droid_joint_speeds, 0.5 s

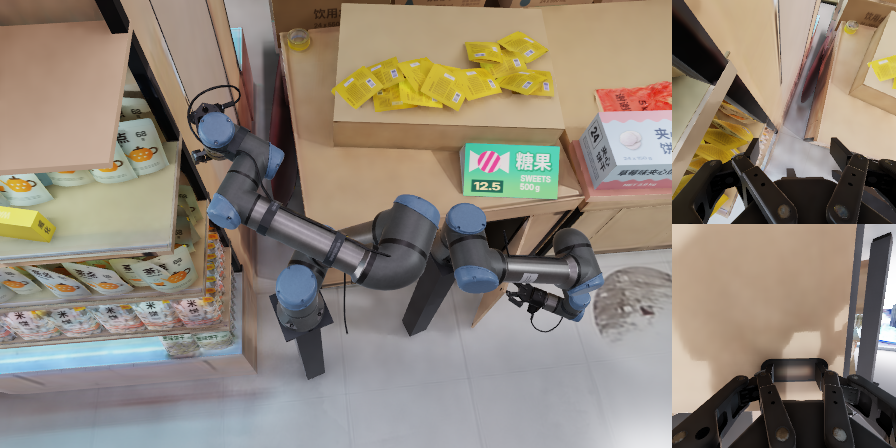R joints -197 -201 -47 -109 122 1, -91 -588 468, 74 67 -5, -67 75 0, 50. L joints -44 -53 -111 -85 71 40, 366 341 1340, 47 1 -88, 4 -100 0, 87. Camera -491 361 2463, 42 -18 -89, -39 -92 0

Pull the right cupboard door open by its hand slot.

[0.01, -0.04, 0.15, -0.10, -0.07, 0.00, 0.37, 0.00, 0.00, 0.00, 0.00, 0.00, 0.00, 0.00]
